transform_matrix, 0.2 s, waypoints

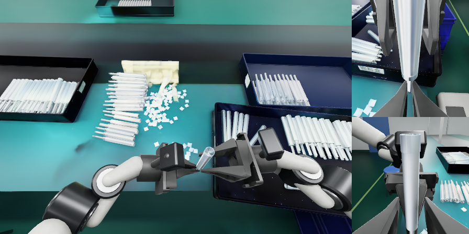R 455 102 181, -5 100 -1, 100 5 -1, 30. L 454 118 121, 3 -94 -34, -100 -4 0, 6. Camera 379 168 488, 52 -2 -85, -2 -100 1
right matrix: 0.013 0.999 -0.046 0.455 0.008 0.046 0.999 0.102 1.000 -0.013 -0.007 0.181; gripper: 0.030
left matrix: 0.013 -0.999 0.034 0.454 -0.344 -0.036 -0.938 0.118 0.939 0.001 -0.344 0.121; gripper: 0.006

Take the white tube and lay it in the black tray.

right matrix: 0.008 0.999 -0.047 0.455 0.007 0.046 0.999 0.103 1.000 -0.008 -0.007 0.181; gripper: 0.000
left gripper: 0.000
